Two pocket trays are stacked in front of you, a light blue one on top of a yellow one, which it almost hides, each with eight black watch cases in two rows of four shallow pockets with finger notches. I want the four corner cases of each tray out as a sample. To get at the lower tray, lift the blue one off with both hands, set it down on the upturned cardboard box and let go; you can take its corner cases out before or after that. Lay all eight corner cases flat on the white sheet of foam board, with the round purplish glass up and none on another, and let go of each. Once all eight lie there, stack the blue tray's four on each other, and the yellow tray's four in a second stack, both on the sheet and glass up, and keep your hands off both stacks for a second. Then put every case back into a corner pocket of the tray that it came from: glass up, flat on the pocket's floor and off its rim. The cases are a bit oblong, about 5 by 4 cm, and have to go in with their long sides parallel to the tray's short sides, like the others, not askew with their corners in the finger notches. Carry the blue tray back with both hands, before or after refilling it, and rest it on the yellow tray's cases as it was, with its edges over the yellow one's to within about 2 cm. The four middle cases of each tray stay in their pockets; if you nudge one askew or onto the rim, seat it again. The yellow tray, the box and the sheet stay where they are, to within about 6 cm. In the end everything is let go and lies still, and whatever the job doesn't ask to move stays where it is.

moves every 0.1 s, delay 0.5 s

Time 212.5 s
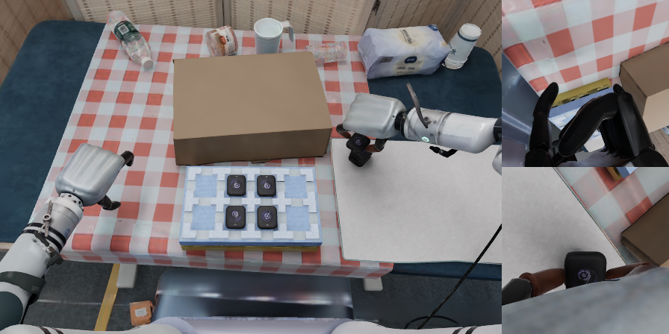C560 R561656356500600500422500563039e604552294 L438654328545588516520473594074e389576271

R468492485500492501490
R468493485500492500490
R467495484500492500490
R466497483500493501490
R467498483500493501490
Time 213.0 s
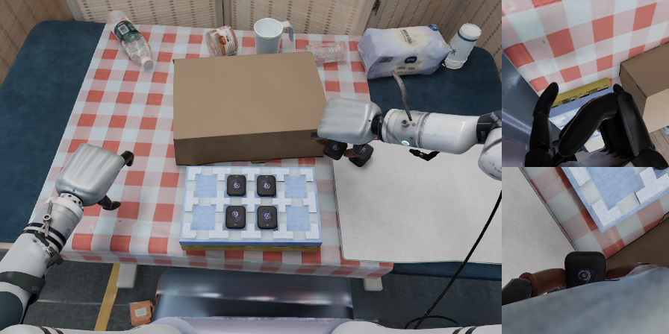C560 R545650348500600500415500552039e603547294 L438654328545588516520473594074e389576271

R466498482499493501490
R466498483500492501490
R467499483500492501490
R467501483500492500490
R467502483500493500490
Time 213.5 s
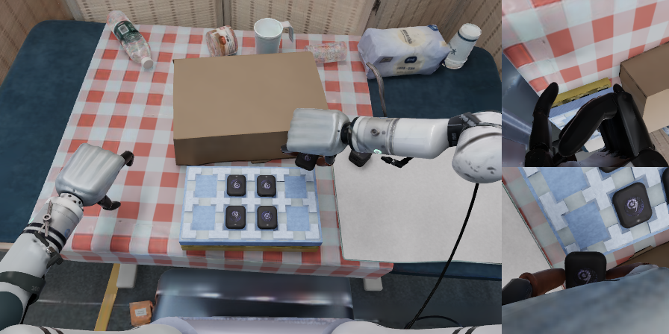C560 R529648341501600500408501540039e599547297 L438654328545588516520473594074e389576271

R466502482500493501490
R467503482499493501490
R468504483499492501490
R469506485500492500490
R468506486501493500490
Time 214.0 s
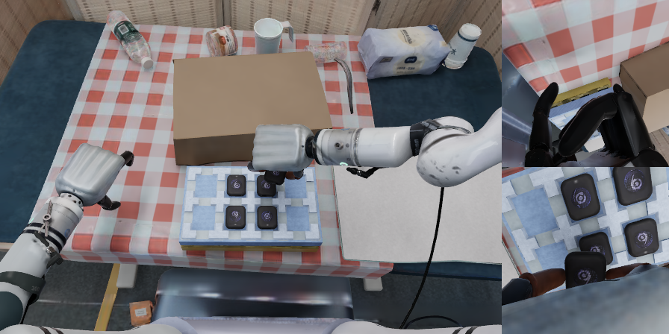C560 R513649332501600500404501527039e593550302 L438654328545588516520473594074e389576271

R468507485501493501490
R471510485500493501490
R474510488500494500490
R481506492501496500490
R485506495501497500490
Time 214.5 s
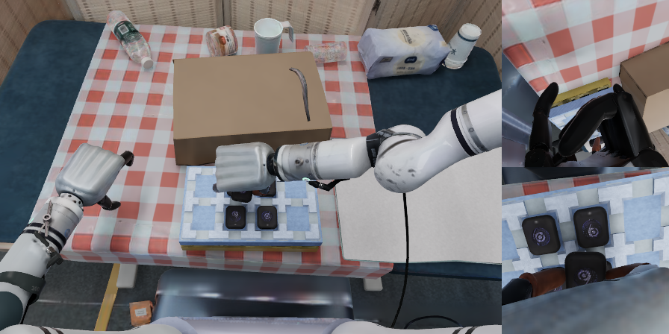C560 R497652324500600500401500514039e582554307 L438654328545588516520473594074e389576271

R487508496500497500490
R488507496
R490505497501498501490
R492504498
R495504500
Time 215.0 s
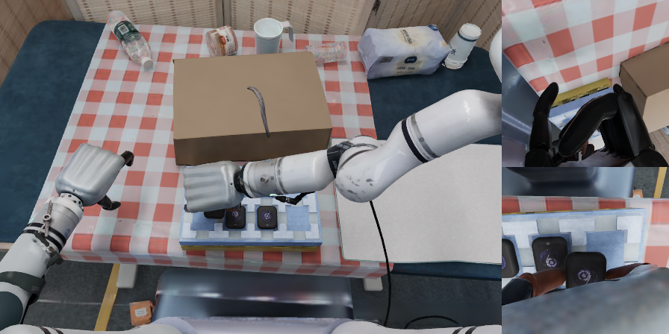C560 R484656317500600499400500504039e572559310 L438654328545588516520473594074e389576271

R496505501501499500490
R497506501
R497505501
R497504501
R498502502
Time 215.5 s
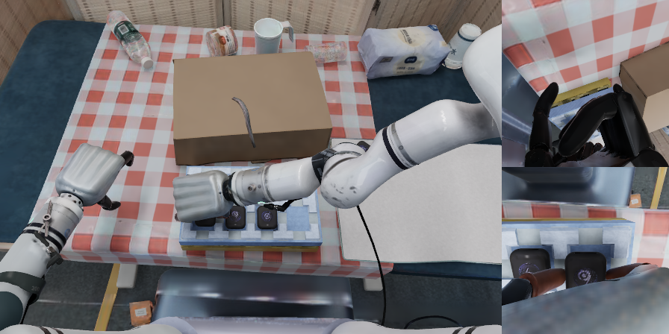C560 R480660315500600499400500500039e568564310 L438654328545588516520473594074e389576271

R499500502
R500499502
R500499502
R500499502
R500499502
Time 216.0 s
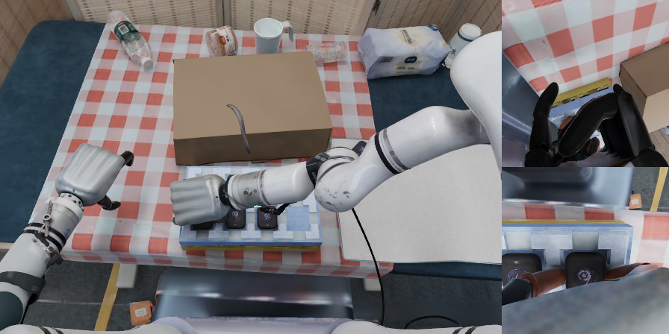C560 R479663314500600500400500499039e567566310 L438654328545588516520473594074e389576271

R500499502
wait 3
R499500500500500501520
R499500500500500500520
R499499500500500500509
R500498499
R501492500
R502486501
R508480505500502500500
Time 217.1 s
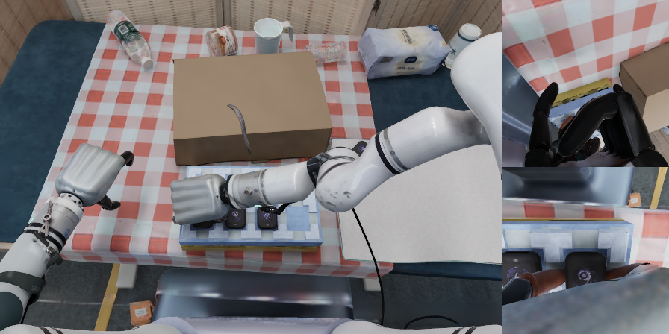C560 R479663315500600500400500500043e567566310 L438654328545588516520473594074e389576271

R515476508500503500500
R522478512500505500500
R526482514500507500500
R529487515499507500500
R531489516499507500500
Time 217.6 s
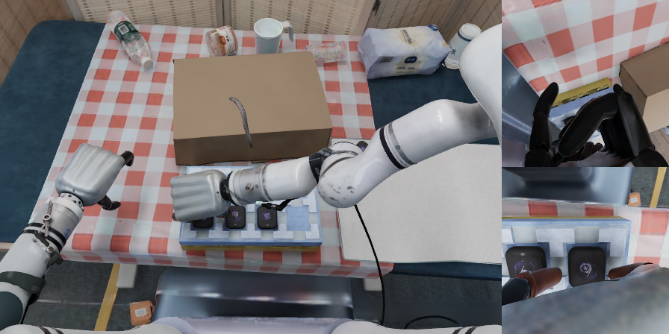C560 R479659315500600500400500500047e568562310 L438654328545588516520473594074e389576271

R532491517501507500500
R531492516500507500500
R531494516500508500500
R531495518501507500500
R531497517500507500500
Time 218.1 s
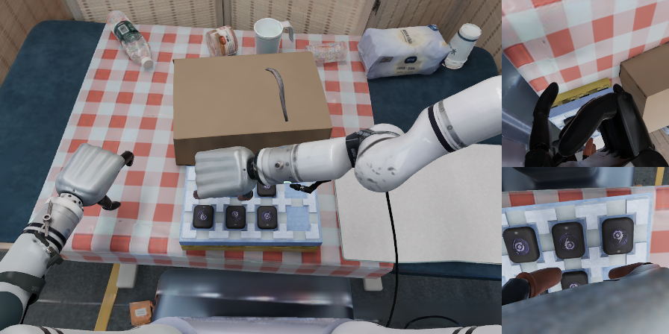C560 R492649322500600499401500510047e578553308 L438654328545588516520473594074e389576271

R533498519501507499500e518493489
R533499519501508499500
R533500519501507500500
R533501518500507500500
R533502519501507499500
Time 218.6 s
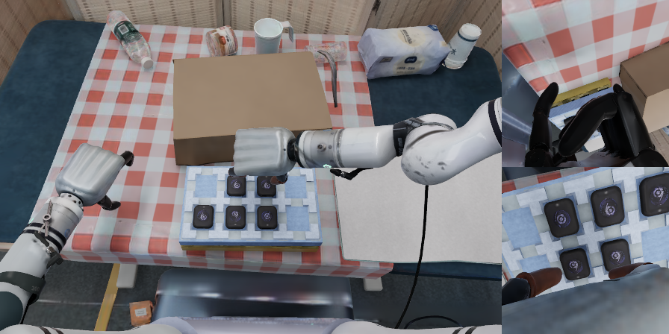C560 R508646330499600499403499523047e591549302 L438654328545588516520473594074e389576271

R532503518501508499500
R533504518501508499500
R533505518500507500500
R533505518500507500500
R533506518501507499500
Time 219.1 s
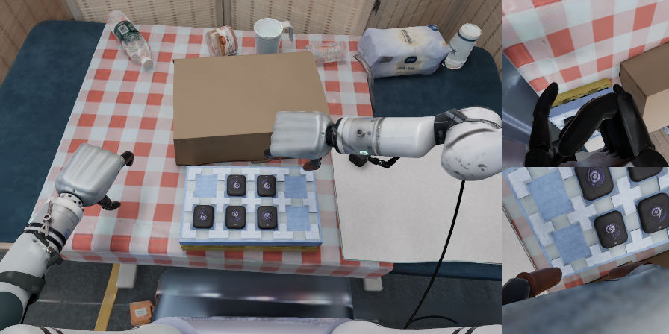C560 R524645338499600499407500536047e599546297 L438654328545588516520473594074e389576271

R532507518500507499500
R532509517500507500500
R532511517501507499500
R531513515500507499500
R529514516500507500500
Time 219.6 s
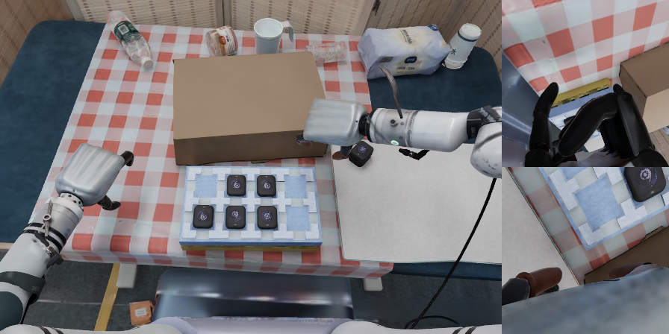C560 R540647347499600500413500549047e602546294 L438654328545588516520473594074e389576271

R528517515500506500500
R524517511500505500500
R516513507500503500500
R511513505500503500500
R509513505
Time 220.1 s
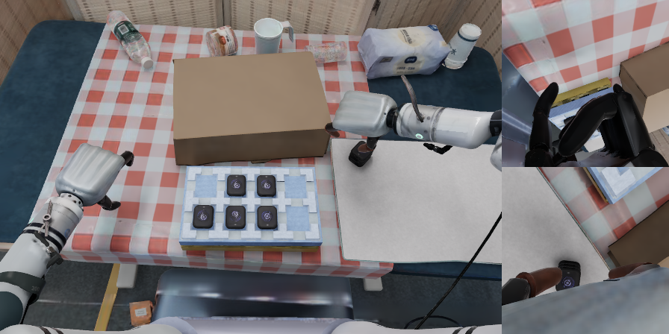C560 R556652355500600500420500560047e604549293 L438654328545588516520473594074e389576271

R508513503500502500500
R506511503
R504509502499501500500
R503507501
R501507500
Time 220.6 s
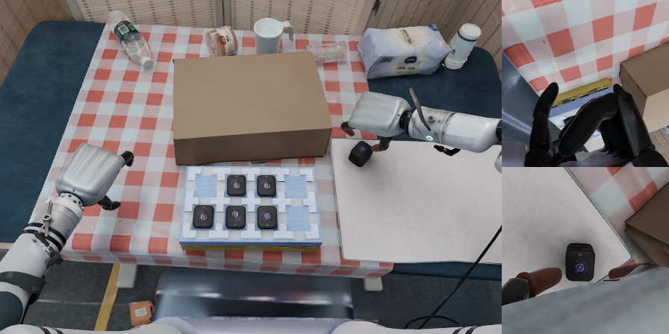C560 R566659360500600500424500565047e605556294 L438654328545588516520473594074e389576271

R500508500
R501508499
R502507499
R501505499
R501503499
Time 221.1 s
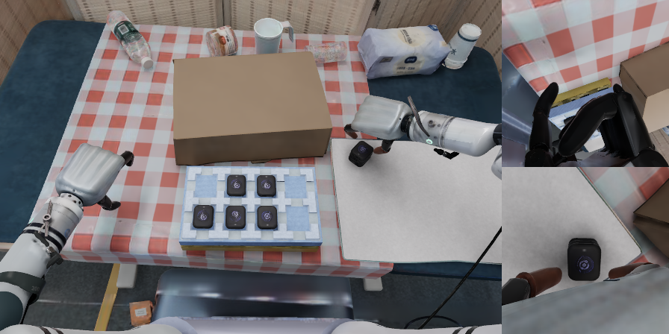C560 R569663361500600500426500567047e604560295 L438654328545588516520473594074e389576271

hold
hold
hold
hold
hold
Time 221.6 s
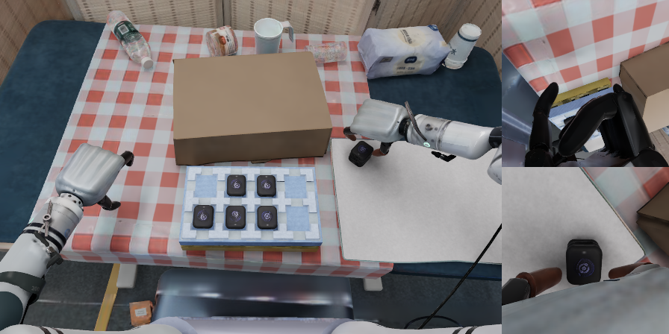C560 R569666362500600500426500567047e603563295 L438654328545588516520473594074e389576271

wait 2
R500504500500501500500
R500507500
R499507500
R499506501
R500505501
R500505501
R500505501
R500504500500500500469
R500502500500500500469
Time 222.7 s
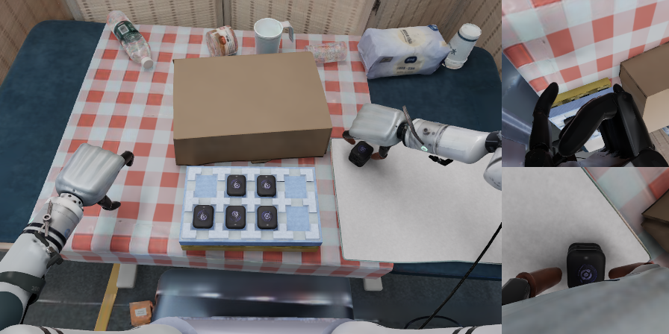C560 R569669361500600499426500567047e603565295 L438654328545588516520473594074e389576271

R500501500500500500486
R500500500500500500486
R500500500500500500486
hold
R500493500
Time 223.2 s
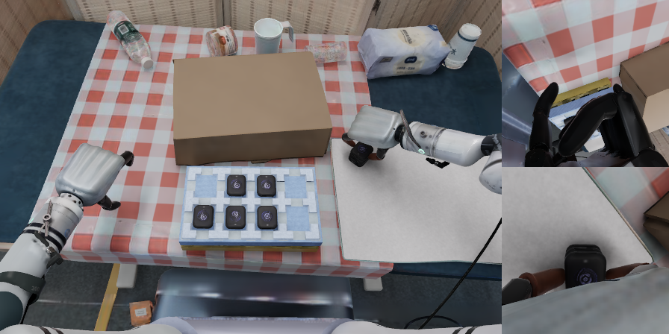C560 R569671361500600500426500568039e603568295 L438654328545588516520473594074e389576271

R499487499
R496476500
R492469500501498500490
R486466499501497500490
R483467497500496500490
R477470494500495501490
R475474493501494500490
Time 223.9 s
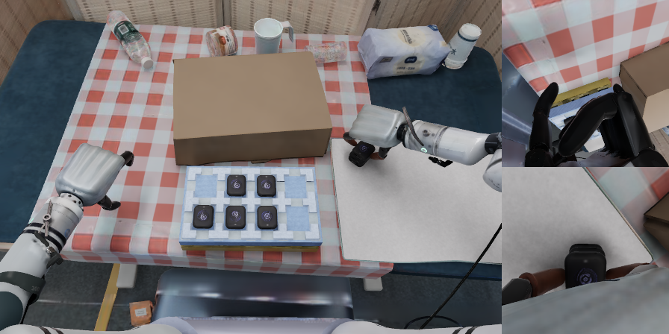C560 R569668360500600499426501567039e603564295 L438654328545588516520473594074e389576271

R470479491500493500490
R468481491500493500490
R467484490501492501490
R467487490500492501490
R466490490500492500490
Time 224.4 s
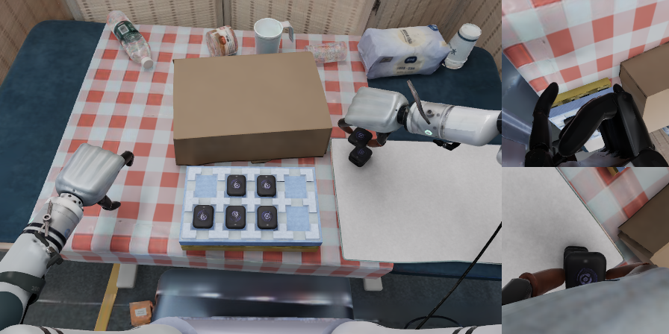C560 R561653358500600500422500562039e604551294 L438654328545588516520473594074e389576271

R465492489501492500490
R465494488500492500490
R464496488500492501490
R463497488500492501490
R464500487500492500490
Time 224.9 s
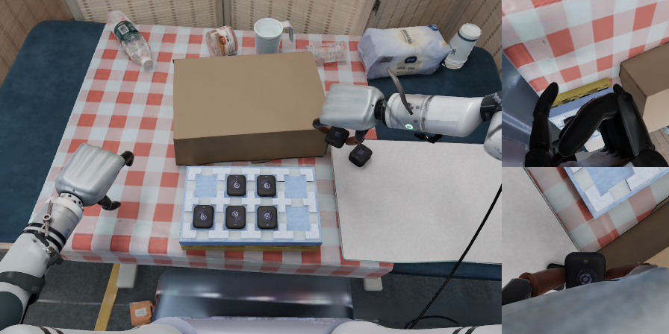C560 R545646354500600499414500552039e600544296 L438654328545588516520473594074e389576271

R463500488500491500490
R463501487499492501490
R465503489501492500490
R466504489501492500490
R465505489500492501490
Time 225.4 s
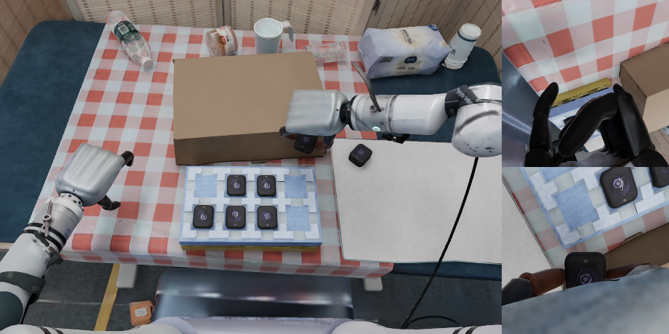C560 R528644348500600500408500539039e595544299 L438654328545588516520473594074e389576271

R465506489500492500490
R465507489500492500490
R465507489500492500490
R467509489501492500490
R467512489501492500490
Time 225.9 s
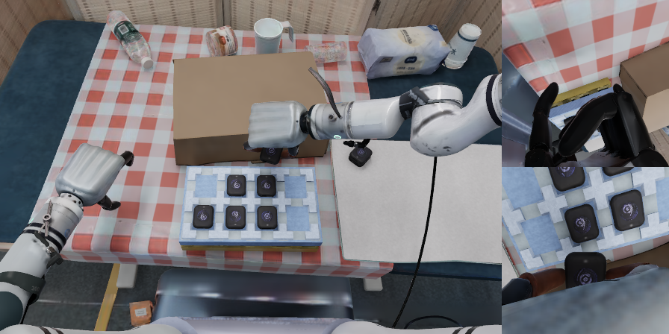C560 R511646343500600500403500526039e587547304 L438654328545588516520473594074e389576271

R469514490500492500490
R473512491500493500490
R481509494501495500490
R485509495501496500490
R488510497500497500490
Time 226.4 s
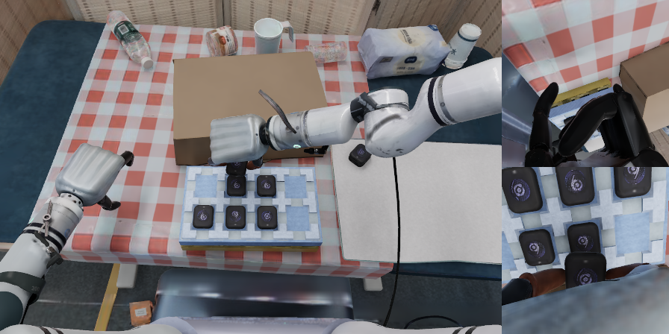C560 R494651338500600500401500512039e575552309 L438654328545588516520473594074e389576271

R489509496500497500490
R491507498
R492505497500498501490
R494505498
R496506499
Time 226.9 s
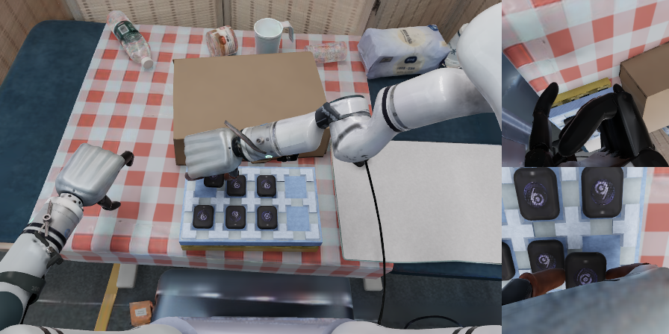C560 R483657334500600500400500503039e564557311 L438654328545588516520473594074e389576271

R497506499
R497506500
R497505500501499500490
R498502500
hold
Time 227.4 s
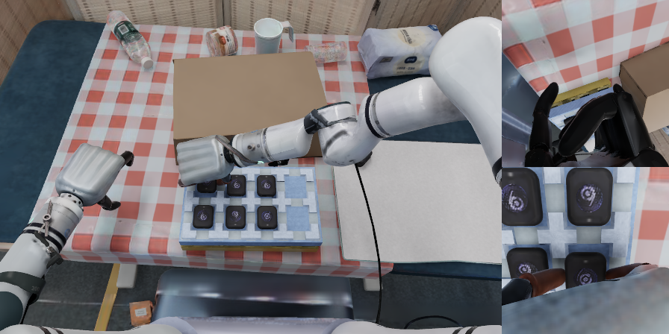C560 R479661333500600499400500500039e560561311 L438654328545588516520473594074e389576271

hold
hold
R499499500500500500520
R500499500500500500520
R500498500500500500511
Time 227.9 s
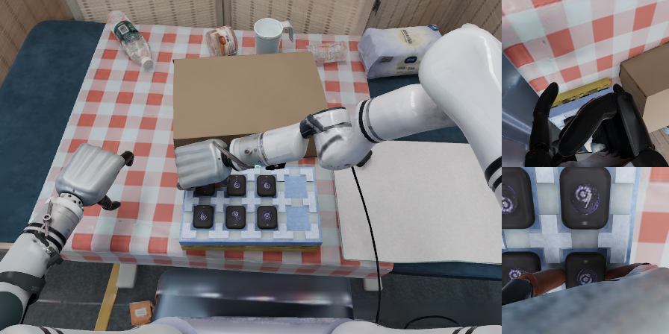C560 R478663333500600500400500500039e559563310 L438654328545588516520473594074e389576271

R500498500
R501492500
R502486501
R507479504500502500500
R512475505500504500500
R519475507499505500500
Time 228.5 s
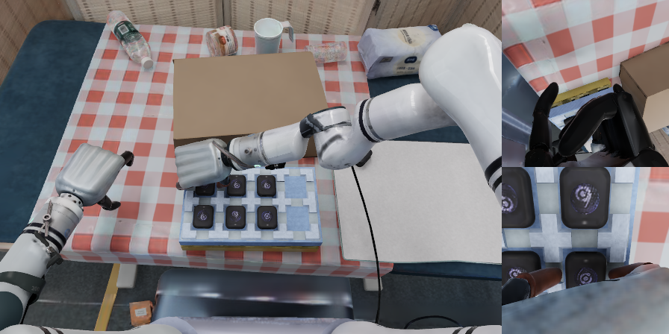C560 R478663333500600500400500499047e559562311 L438654328545588516520473594074e389576271

R524477508499506500500
R528481510500507500500
R530483509499508500500
R531485510499508500500
R531487511500508501500
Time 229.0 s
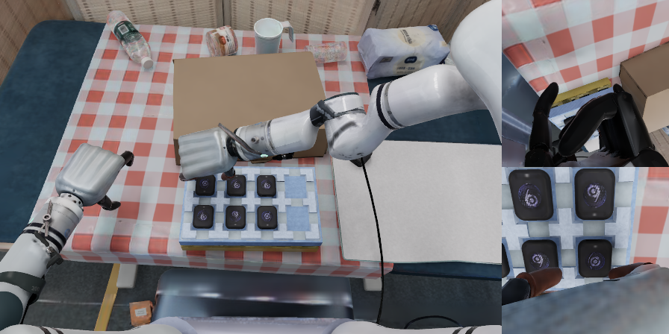C560 R482654334500600500400500502047e564555310 L438654328545588516520473594074e389576271

R532489511500508500500
R532491510499509500500
R532492511500509500500
R533494511499509500500
R532494511499508501500
